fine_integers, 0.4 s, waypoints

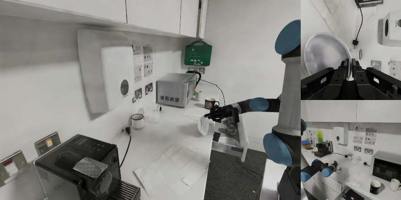R 455 -216 136, 86 42 -28, 26 11 96, 7. Camera 412 699 576, 41 -84 -35, -90 -44 -2
45500,-21568,13565,11274,17845,13480,676

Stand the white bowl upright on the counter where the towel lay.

51326,-18433,13590,14423,22602,7887,2
